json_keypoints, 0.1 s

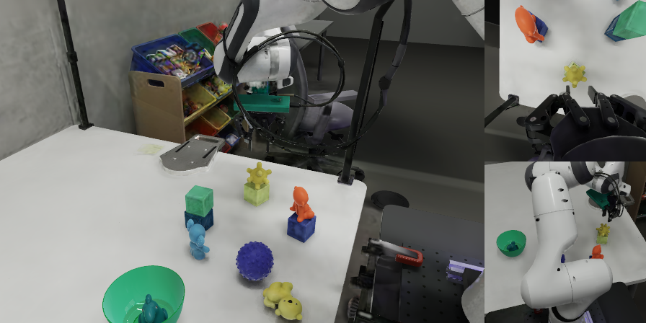R 545 -367 170, 0 0 -100, 97 25 0, 45. Camera 242 506 644, 33 -81 -49, -93 -38 0
{"arm": {"points": [545.3, -366.8, 289.7, 514.1, -375.2, 169.7, 576.8, -358.8, 169.7]}}

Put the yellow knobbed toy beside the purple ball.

{"arm": {"points": [542.9, -365.2, 267.7, 511.6, -373.4, 147.6, 575.0, -356.9, 147.8]}}
